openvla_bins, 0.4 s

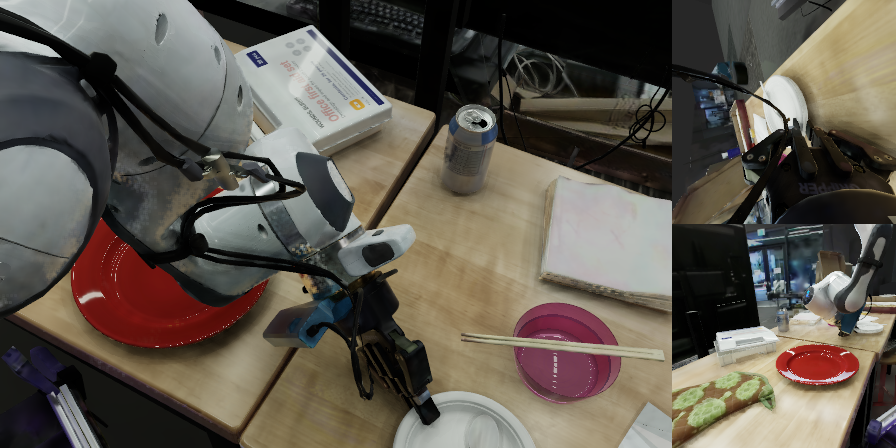R 97 206 729, 50 87 4, -34 15 93, 16. Camera 719, 0 -62 -78

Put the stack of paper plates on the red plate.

128 116 113 128 128 128 0
